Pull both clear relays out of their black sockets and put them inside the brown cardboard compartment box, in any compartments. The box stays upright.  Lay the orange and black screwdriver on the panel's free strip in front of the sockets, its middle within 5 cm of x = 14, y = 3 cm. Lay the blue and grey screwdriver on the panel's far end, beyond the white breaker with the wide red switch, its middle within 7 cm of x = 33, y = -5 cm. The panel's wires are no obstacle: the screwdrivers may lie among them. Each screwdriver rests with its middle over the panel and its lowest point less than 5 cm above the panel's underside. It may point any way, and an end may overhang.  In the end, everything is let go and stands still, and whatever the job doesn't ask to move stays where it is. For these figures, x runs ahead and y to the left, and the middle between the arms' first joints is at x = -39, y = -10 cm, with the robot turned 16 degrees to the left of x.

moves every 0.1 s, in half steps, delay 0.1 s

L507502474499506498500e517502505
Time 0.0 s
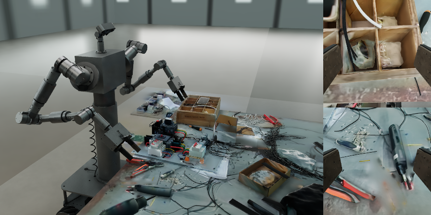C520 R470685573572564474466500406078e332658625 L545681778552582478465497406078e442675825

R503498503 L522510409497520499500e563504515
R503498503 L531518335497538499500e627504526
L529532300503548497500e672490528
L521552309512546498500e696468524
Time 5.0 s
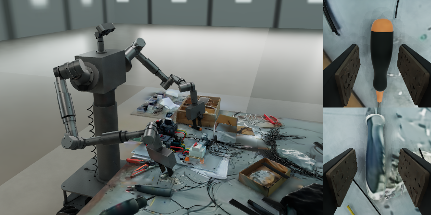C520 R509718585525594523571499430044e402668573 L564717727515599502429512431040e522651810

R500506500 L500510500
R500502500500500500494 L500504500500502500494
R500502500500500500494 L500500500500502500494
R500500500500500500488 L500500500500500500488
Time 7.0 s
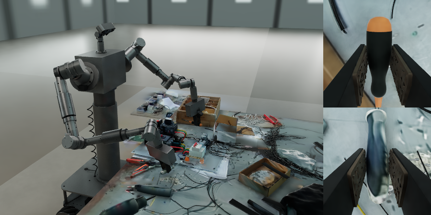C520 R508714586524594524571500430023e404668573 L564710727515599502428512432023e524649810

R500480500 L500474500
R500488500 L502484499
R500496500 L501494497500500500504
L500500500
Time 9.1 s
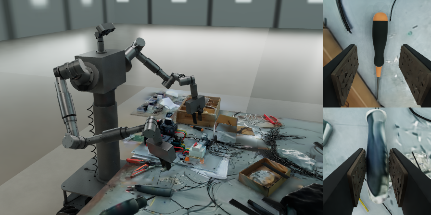C520 R508710586524594524571500430023e404667572 L564706727515599502428512432043e525648810

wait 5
L505510496
L512518493500502500500
L512524493
L511524494
L506526498500502500496
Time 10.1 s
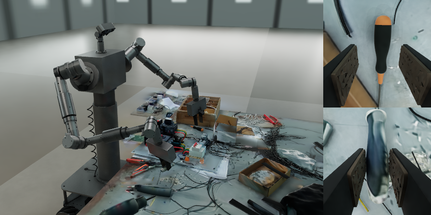C520 R508710586524594524571500430023e404667572 L566709726515599502428512432043e525648809

L502528499
L502526499
L500528500
L500524500
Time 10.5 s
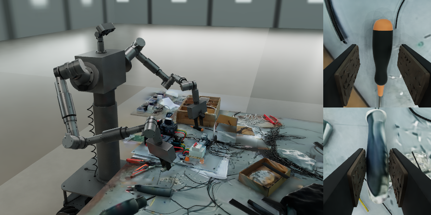C520 R508710586524594524571500430023e404667572 L567714726515599502427512433040e524649808

L498522501
L498516501
L500510500
L500504500500500500494
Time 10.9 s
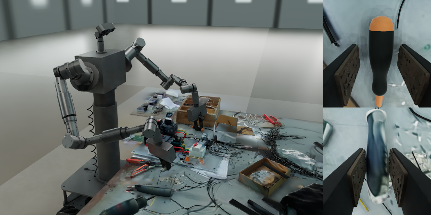C520 R508710586524594524571500430023e404667572 L567719726515599502427512432040e523650808

L500502500500500500494
L500500500500500500488
L500500500500500500488
L500500500500500500488
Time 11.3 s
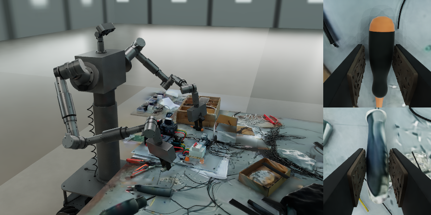C520 R508710586524594524571500430023e404667572 L567720726515599502427512432026e523650808

L500500500500500500488
L500500500500500500488
L500500500500500500494
L500500500500500500494
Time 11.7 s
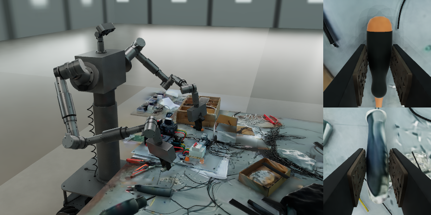C520 R508710586524594524571500430023e404667572 L567720726515599502427512432023e523650808

L500488500500500500494
L499478498500500500504
L499474496
L500474496
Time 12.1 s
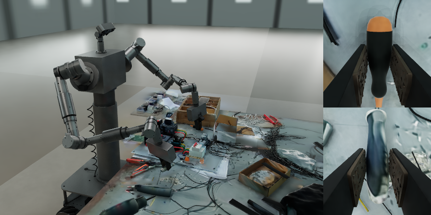C520 R508710586524594524571500430023e404667572 L566718725515599502427512433023e523650808

L500474496
L499472496
L499472496
L500474496
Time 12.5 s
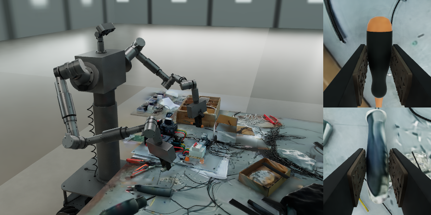C520 R508710586524594524571500430023e404667572 L566712725515599502427512433023e524648807

L500472496
L500472496
L499472496
L499472496
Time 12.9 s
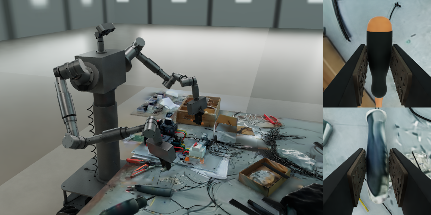C520 R508710586524594524571500430023e404667572 L566707724515599502427512433023e526647807

L501484497
L502496499
hold
hold
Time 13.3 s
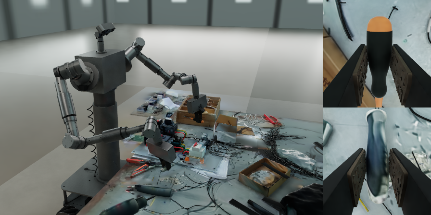C520 R508710586524594524571500430023e404667572 L566704723515599502427512433023e527646805

L498500494500502500500e500500496
L496502478501510502500e503498484
L492506454500520504500e505496466
L484508433498528507500e507492450
L480506416499536509500e507488433
L474504401499542509500e505482421
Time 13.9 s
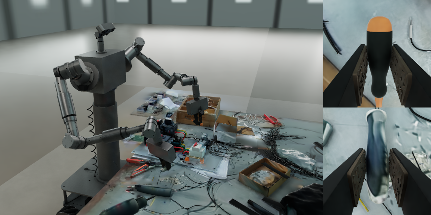C520 R508710586524594524571500430023e404667572 L564705713511599500416509446023e528644798

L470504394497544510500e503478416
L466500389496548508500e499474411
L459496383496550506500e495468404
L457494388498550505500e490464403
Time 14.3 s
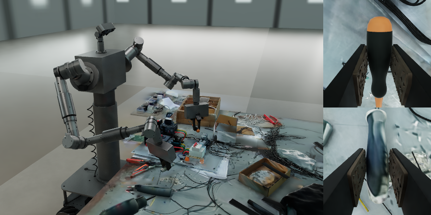C520 R508710586524594524571500430023e404667572 L558706694504600497403503474023e528641782

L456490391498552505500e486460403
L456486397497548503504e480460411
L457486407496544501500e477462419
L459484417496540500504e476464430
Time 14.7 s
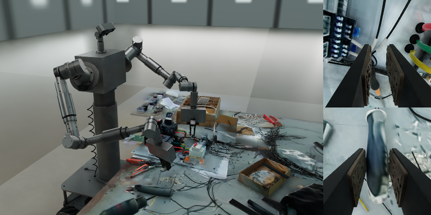C520 R508710586524594524571500430023e404667572 L548704669498600494401499516014e525633762

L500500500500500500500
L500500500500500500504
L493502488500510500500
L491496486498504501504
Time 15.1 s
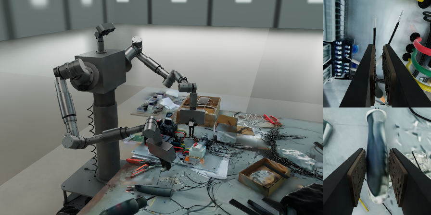C520 R508710586524594524571500430023e404667572 L545704664497600494404499526006e523630757

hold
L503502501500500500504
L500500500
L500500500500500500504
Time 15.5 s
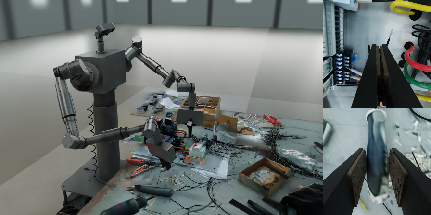C520 R508710586524594524571500430023e404667572 L544703662497600492404499528000e523629755

hold
L505500509494494500514
L509500520490490502508
L510502526488488502500
L512502527486486503500
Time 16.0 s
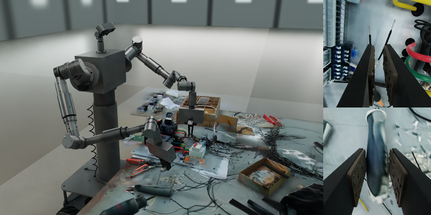C520 R508710586524594524571500430023e404667572 L545703665497599488403500523007e525632762

L512502527486486503512
L514502527488486502512
L512504527488488502510
L512502526487488500506
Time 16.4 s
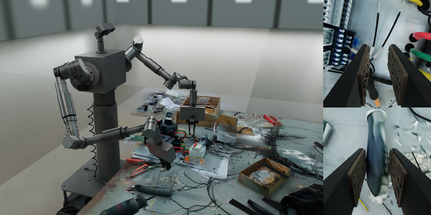C520 R508710586524594524571500430023e404667572 L548703670497597477401500513021e527638774

L509502518492492501500
L506502515492492501506
L508502516492490501506
L507504519494492500500
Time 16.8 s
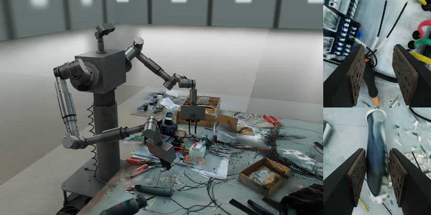C520 R508710586524594524571500430023e404667572 L549703674498595470400500506029e527642783

L508502516492492501507
L507500514492492501507
L508502516494492500500
L505502513494494500500
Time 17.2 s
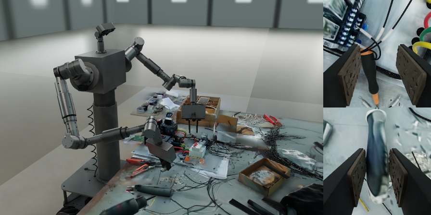C520 R508710586524594524571500430023e404667572 L551703677500594465400500500037e526646789

L504502511496496500506
L504502511496496500506
L503500509496496500500
L505500509496494500500
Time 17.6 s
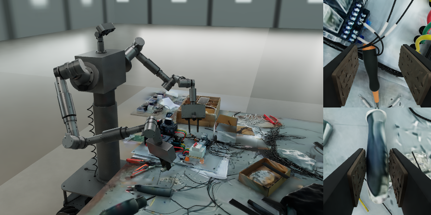C520 R508710586524594524571500430023e404667572 L552703679501592461400500497042e525648794

L505500507496496500500
L503502508496496500500
L502502506
L502502506498498501507
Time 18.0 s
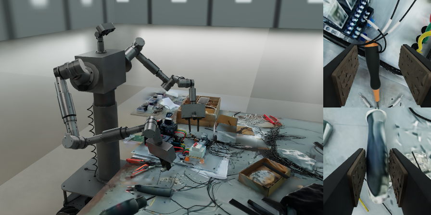C520 R508710586524594524571500430023e404667572 L553703680503591459400500494042e524649797

L502500506497498499507
L502500506
L501500504498498501500
L503500503496496501500
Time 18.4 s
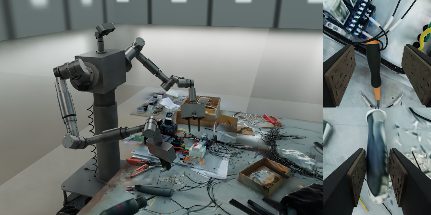C520 R508710586524594524571500430023e404667572 L553703681504590457400501492049e523650799

L502500506
L502500506497498499500
L504500505497496499500
L502502506
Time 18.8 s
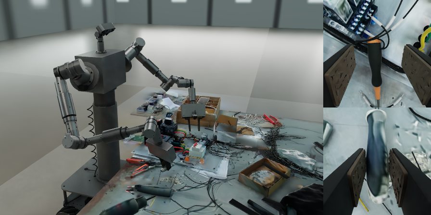C520 R508710586524594524571500430023e404667572 L553703682505589455401500490049e522651801

L502500506497498499500
hold
hold
hold
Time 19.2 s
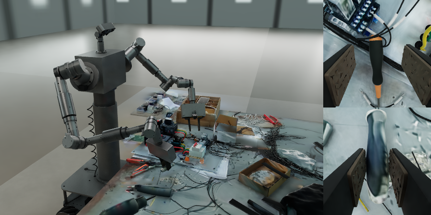C520 R508710586524594524571500430023e404667572 L554703683506589454401501488049e522652803

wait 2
L501512497504496500500
L502524495511492502500
L500528496511494502494
L500524496507498502494
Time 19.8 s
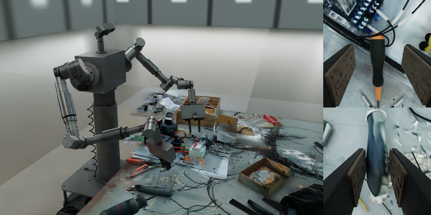C520 R508710586524594524571500430023e404667572 L554706683507591458401500485048e522651800

L499524498
L499526498
L500528500
L500530500
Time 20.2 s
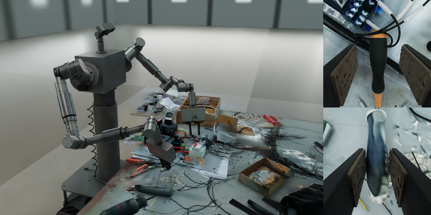C520 R508710586524594524571500430023e404667572 L555711682507592461401500484044e521652798

L498526501
L499520503
L500514500
L500512500
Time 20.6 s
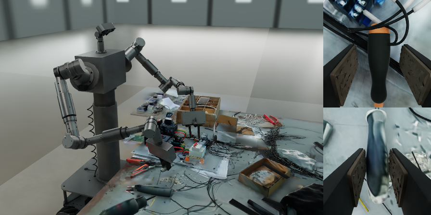C520 R508710586524594524571500430023e404667572 L555716682507592461401500484044e520653798

L500506500500498500494
L500502500500498500494
L498500501500500500488
L500500500500500500488
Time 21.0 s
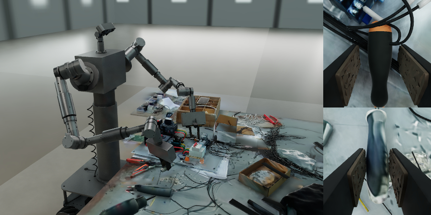C520 R508710586524594524571500430023e404667572 L555717682507592461401500483036e520653798

L500500500500500500488
L500500500500500500488
L500500500500500500488
L500500500500500500494
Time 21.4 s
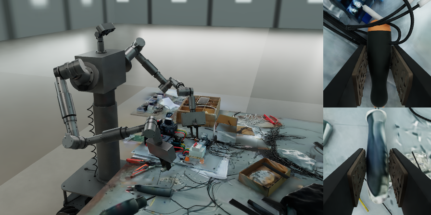C520 R508710586524594524571500430023e404667572 L555717682507592461401500483023e520653798

L500500500500500500494
L500490500500500500494
L500478500500500500504
L500474500
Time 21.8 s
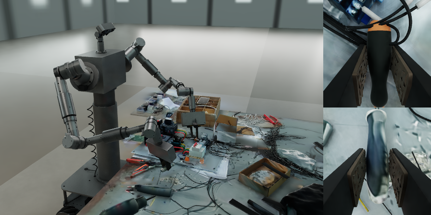C520 R508710586524594524571500430023e404667572 L554716682507592461401500483023e520653798

L500474500
L502474499
L502472499
L502472499
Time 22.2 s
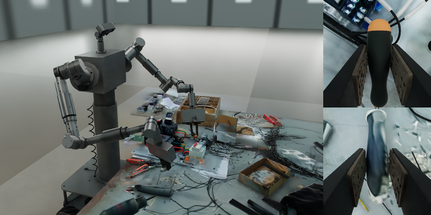C520 R508710586524594524571500430023e404667572 L554711682507592461401500483023e521652798

L500474500
L500476500
L500474500
L500484500
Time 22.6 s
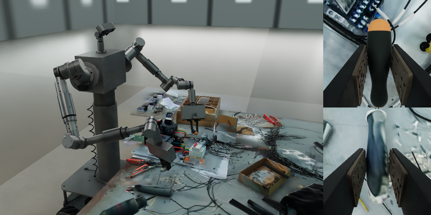C520 R508710586524594524571500430023e404667572 L554706682507592461401500483023e522651798

L502494499
hold
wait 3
L497500492502504499500e501498491
L490504472502516499500e506490470
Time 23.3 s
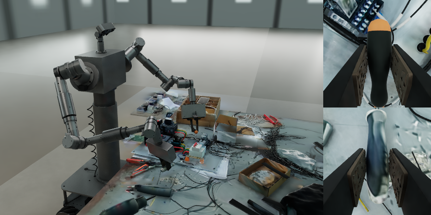C520 R508710586524594524571500430023e404667572 L554704682507592461401500484023e523650796

L479504448504528500500e510480445
L471502432506536500500e512472421
L461492416504544500500e510462407
L457488413504548500500e506456402
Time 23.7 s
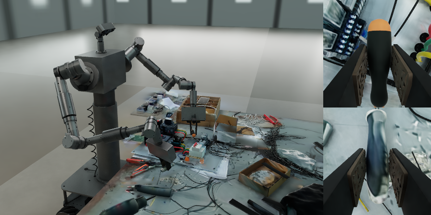C520 R508710586524594524571500430023e404667572 L551705674500593464400501502023e525646787

L458486420502544499500e500454406
L459480428502540499500e497456418
L470482447502530499500e494464436
L481486466500518500500e496478461
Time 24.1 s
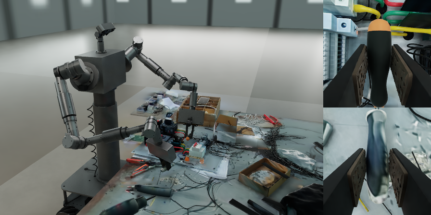C520 R508710586524594524571500430023e404667572 L542703657488594468406500535023e525637768

L493494488500506500500e500492487
hold
hold
hold
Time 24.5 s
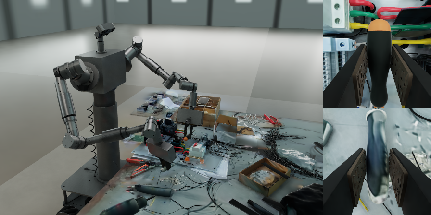C520 R508710586524594524571500430023e405667572 L539701653486594469409500543023e525635763

hold
R514500497e510500503
R552496490498502494500e537498514
R595492486498504490500e570494528
R628490489498504488500e598486541
R649488505496502489500e620476554
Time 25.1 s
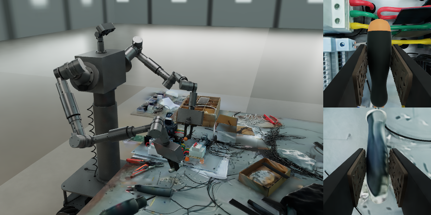C520 R519709582528594522570496429023e412666574 L539701653486594469410500543023e525634763

R655488528497496491500e630462565
R649488556495490493500e629450572
R628490576495486498500e617442574
R612486595495480498500e602438575
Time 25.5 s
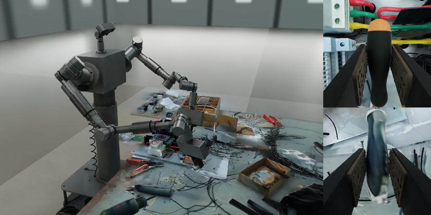C520 R550708586533592519571489430023e438659587 L539701653486594469410500543023e525634763

R586488601493480498500e580442567
R558490587494482500500e556454554
R533492556496488500500e533470533
R513496523e511488513
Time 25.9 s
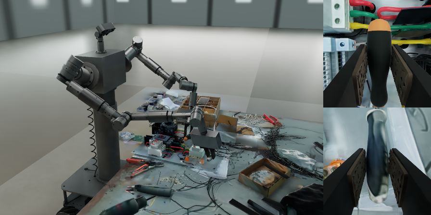C520 R569707607530593521581486442023e456648601 L539701653486594469410500543023e525634763

R501498504
hold
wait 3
R502508499 L500512500
R502514499500498500500 L502520499500498500500
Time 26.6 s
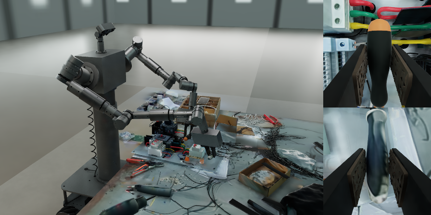C520 R570706609531593520581486443023e457646603 L540702653486594469409500542023e525635763

R502516499 L502524499
R500514500 L500524500
R500514500 L500524500
R500516500 L500526500
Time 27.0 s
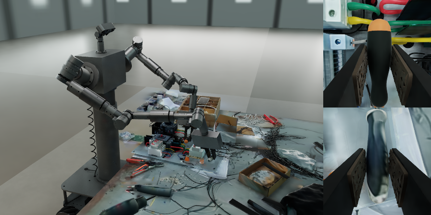C520 R570710609530593520582486444023e457646603 L540706653486594469409500541023e524636763

R500516500 L500524500
R500514500 L497524499
R500514500 L498524501
R500516500 L500526500
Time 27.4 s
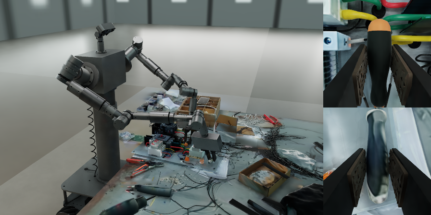C520 R570712609531593520582485444023e457647603 L540711653486594469409500541023e522637762

R500514500 L500522500
R500512500 L498518501
R500508500 L500514500
R500506500 L500510500
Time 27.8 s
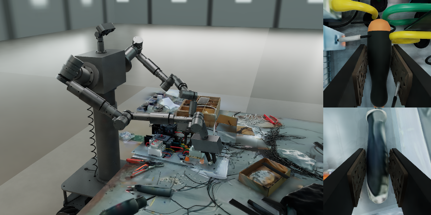C520 R570715608531593520581485444023e457647602 L540715653486594469409500541023e521638762

R500502500500500500516 L500504500500500500515
R500502500500500500516 L500500500500500500515
R500500500500500500506 L499500498500500500506
hold
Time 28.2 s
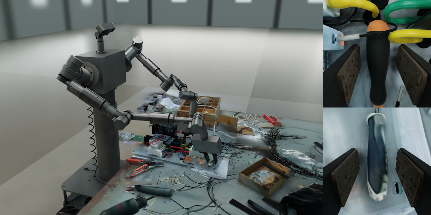C520 R570716608531593520581485444039e457647602 L540716653486594469409500541038e521639762

hold
hold
R500490500 L500488500
R497480499 L500478500
R497478499 L500474500
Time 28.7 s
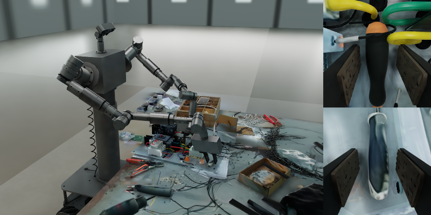C520 R570715608530593520582486444039e457647602 L540716653486594469409500542038e521638762

R499476498 L500472500
R499476498 L500474500
R499476498 L502474499
R498478501 L500472500
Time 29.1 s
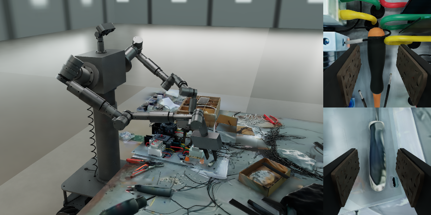C520 R569710609530593521582486444039e457647602 L540710653486594469409500542038e522637763

R498478501 L500472500
R499476498 L502474499
R499476498 L502474499
R499476498500500500540 L500472500
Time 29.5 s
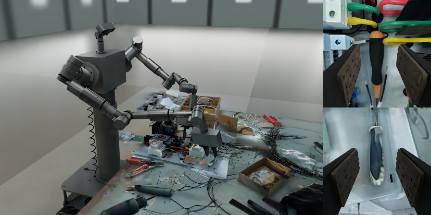C520 R569705609530593521582486444039e457647602 L540704653486594469409500542038e524635763

R497476499500500500540 L500472500
R497478499500500500521 L499474498
R499478498 L499474498
R500486500 L500484500
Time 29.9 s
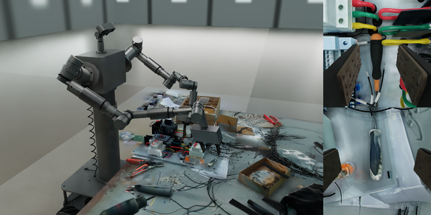C520 R569700608530593521582486444079e457646602 L540699653486594469409500542038e525634763

R500496500 L502496499
hold
hold
L518498502502500495500e499498496
L561498514510498488500e495488476
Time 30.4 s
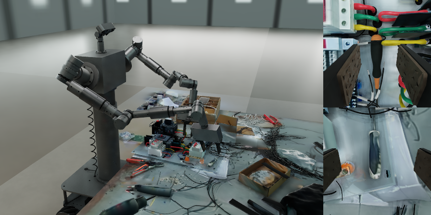C520 R569699608530593521582486444079e457646602 L541697653487594469409501542038e525632762

L601498531522498479500e489474453
L609496547532498478500e482466439
L598492558537498480500e478462435
L571494559533498486500e481466449
